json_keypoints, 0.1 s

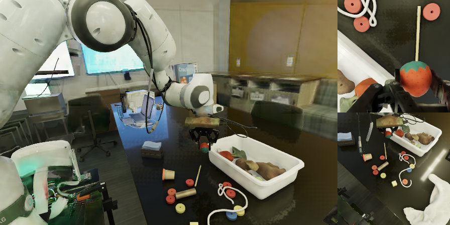R 671 155 149, 4 0 -100, -70 71 -2, 46. Camera 261 -432 555, 36 88 -30, 92 -40 -7
{"arm": {"points": [667.0, 154.9, 269.0, 694.5, 131.7, 149.9, 648.4, 178.6, 148.3]}}

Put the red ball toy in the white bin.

{"arm": {"points": [693.1, 130.1, 288.6, 704.3, 120.2, 168.8, 688.7, 140.6, 168.4]}}
